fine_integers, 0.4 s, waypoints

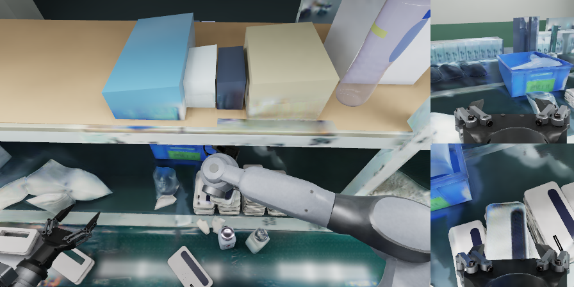R 558 -92 122, 36 -11 -93, -31 -95 0, 89. L 413 342 212, 93 -22 -29, -23 -97 0, 90. Camera 195 -60 869, 59 2 -81, 3 -100 0
55826,-9249,12151,29918,-4806,5822,8859,41254,34207,21154,24064,-2802,17804,8980

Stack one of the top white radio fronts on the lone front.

56679,-9268,9340,29889,-4934,5810,8978,41254,34207,21154,24064,-2802,17804,8980
